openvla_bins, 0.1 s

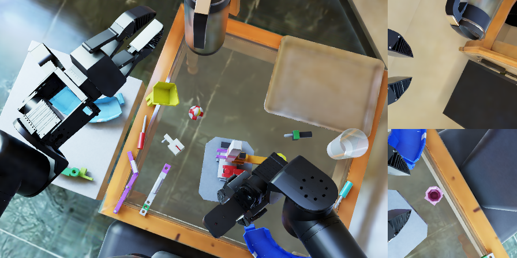R 91 186 984, -16 41 90, -66 -72 22, 49. L -70 -180 703, 71 -70 12, -29 -44 -85, 29. Camera 1086, 0 -19 -98

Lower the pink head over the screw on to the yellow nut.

124 131 129 130 125 125 134 128 128 128 128 128 128 80
